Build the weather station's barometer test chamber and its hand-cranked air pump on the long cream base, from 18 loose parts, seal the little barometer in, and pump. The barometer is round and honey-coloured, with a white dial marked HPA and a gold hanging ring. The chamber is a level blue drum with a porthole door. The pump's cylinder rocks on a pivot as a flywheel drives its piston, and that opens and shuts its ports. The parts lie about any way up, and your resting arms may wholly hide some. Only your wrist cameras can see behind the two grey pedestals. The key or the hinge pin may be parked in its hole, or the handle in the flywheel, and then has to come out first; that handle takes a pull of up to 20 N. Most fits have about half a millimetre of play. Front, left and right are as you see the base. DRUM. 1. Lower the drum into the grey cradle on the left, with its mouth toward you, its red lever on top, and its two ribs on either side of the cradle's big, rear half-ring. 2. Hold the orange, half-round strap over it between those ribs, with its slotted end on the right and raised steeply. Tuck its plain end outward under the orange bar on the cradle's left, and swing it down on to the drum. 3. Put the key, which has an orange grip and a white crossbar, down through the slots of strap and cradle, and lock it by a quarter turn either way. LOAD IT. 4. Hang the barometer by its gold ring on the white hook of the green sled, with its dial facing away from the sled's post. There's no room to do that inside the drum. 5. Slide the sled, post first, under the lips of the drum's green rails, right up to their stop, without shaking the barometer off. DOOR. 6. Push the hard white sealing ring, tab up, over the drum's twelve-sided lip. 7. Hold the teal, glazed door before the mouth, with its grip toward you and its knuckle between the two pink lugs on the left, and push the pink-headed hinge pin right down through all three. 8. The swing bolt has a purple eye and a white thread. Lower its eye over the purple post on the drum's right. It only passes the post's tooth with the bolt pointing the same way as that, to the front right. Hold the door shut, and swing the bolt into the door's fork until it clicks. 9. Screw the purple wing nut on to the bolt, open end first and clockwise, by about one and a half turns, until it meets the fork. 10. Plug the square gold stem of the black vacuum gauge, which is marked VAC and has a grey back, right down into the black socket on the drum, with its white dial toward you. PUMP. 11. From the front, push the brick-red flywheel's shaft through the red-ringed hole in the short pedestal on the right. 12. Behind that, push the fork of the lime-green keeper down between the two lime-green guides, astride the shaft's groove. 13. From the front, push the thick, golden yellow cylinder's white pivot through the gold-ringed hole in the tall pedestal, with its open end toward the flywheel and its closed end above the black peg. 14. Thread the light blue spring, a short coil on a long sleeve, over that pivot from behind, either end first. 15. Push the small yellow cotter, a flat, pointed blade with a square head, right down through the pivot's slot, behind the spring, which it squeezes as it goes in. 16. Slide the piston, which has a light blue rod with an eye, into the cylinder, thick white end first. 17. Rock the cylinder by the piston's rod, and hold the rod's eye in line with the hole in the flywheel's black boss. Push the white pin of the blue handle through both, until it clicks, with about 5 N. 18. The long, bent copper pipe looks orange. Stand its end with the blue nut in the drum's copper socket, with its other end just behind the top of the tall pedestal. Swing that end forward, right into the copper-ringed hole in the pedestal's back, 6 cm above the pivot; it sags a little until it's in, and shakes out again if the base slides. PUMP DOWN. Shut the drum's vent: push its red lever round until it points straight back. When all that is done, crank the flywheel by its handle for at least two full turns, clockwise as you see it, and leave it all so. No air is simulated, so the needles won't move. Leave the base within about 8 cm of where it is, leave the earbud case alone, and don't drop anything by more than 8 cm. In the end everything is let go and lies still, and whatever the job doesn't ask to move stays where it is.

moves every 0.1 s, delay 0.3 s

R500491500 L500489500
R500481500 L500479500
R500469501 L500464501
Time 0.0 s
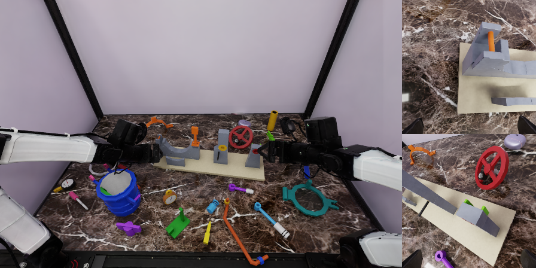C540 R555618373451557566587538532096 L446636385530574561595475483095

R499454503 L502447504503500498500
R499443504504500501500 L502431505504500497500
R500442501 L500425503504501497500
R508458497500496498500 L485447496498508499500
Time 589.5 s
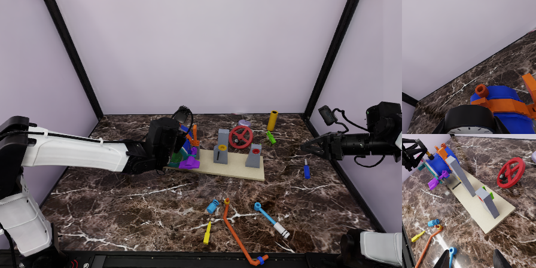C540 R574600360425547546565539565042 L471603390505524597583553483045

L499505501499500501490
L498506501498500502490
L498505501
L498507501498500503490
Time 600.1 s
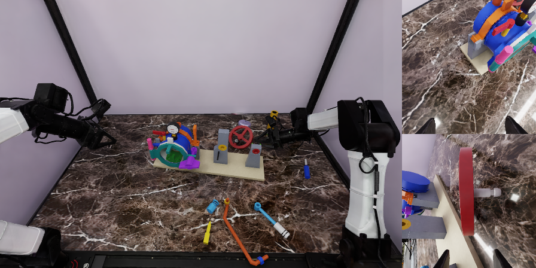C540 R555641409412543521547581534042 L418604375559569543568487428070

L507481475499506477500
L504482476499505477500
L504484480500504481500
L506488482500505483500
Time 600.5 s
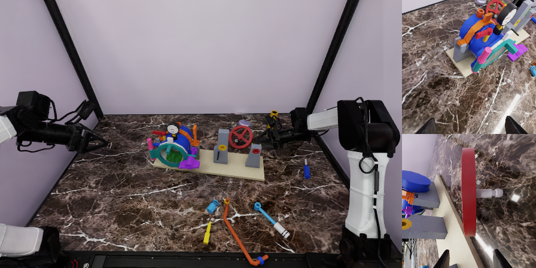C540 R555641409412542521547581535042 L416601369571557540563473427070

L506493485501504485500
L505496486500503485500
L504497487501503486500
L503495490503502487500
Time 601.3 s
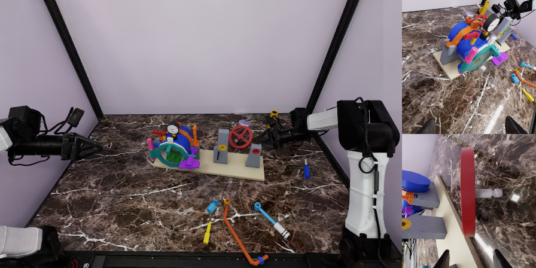C540 R555641409412543521547581535042 L415603364580545540557461428070

L503488496503502493500
L503489496503502493500
L503490496502502494500
L504492496501502495500
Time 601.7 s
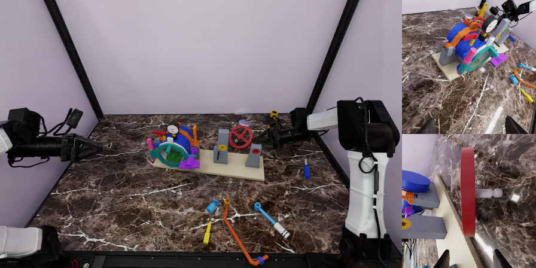C540 R555641409412543521547581535042 L415602364581542540556461427070

L503494496500502496500
L502497497
L501499498
hold
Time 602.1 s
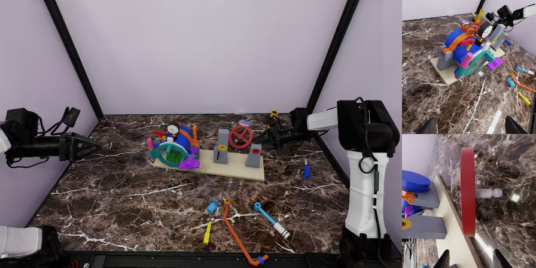C540 R555641409412543521547581535042 L416600363584538540553460425070

hold
hold
hold
hold
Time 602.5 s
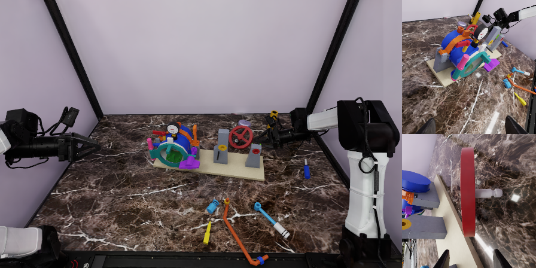C540 R555641409412543521547581535042 L416600363584537539552459425070

hold
R497501503501501500500
R494502506503501499500
R490503506
R487506504
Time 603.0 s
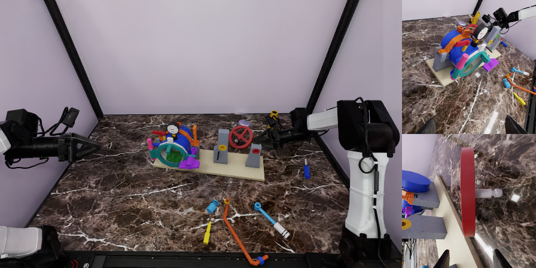C540 R555641409412542521547581536042 L416600363584537539552459426070

R487509503
R488511502497502499500
R493511502497503499500
R494510501496503499500
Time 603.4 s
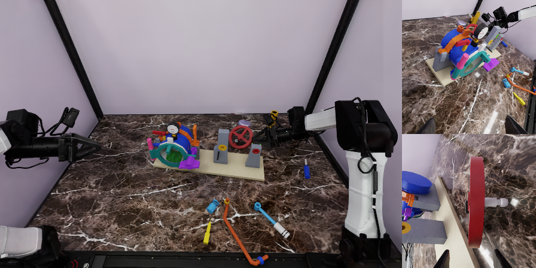C540 R551641411411541522546579540042 L416600363584537539552458426070

R494509500496502499500
R493509500496502499500
R494508500497502499500
R494508500497502499500
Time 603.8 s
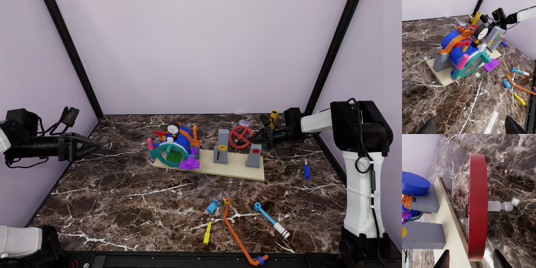C540 R549642411411541521546580538042 L416600363584537539552459426070

R494508500497502499500
R496508500496502499500
R497508499496502499500
R499507500497502498500
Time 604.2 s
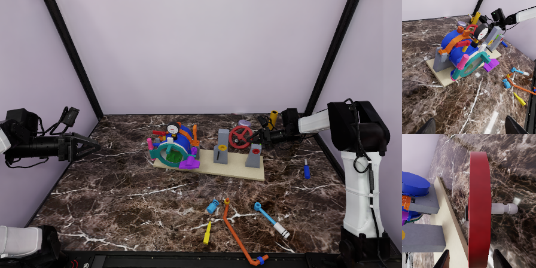C540 R547643411411541521546580538042 L416600363584537539552459426070

R500505500498502498500
R500505500498502498500
R500504500498502499500
R500504500
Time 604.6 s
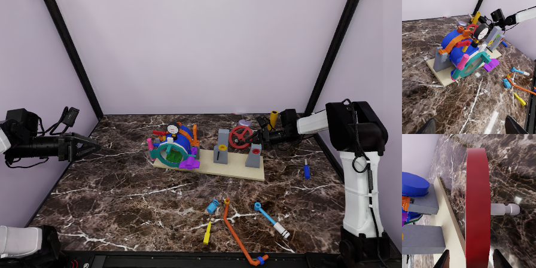C540 R546644411411541520546581537042 L416600363584537539553459426070

R500503499
R500502500
hold
hold
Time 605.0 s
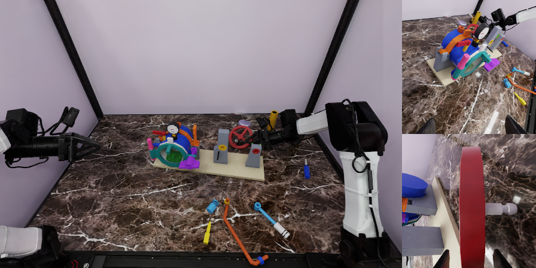C540 R546645411412542521547581535042 L416600363584538539553459426070

R500500500500500500460
R500500500500500500460
R500500500500500500475
R501501499499500499490
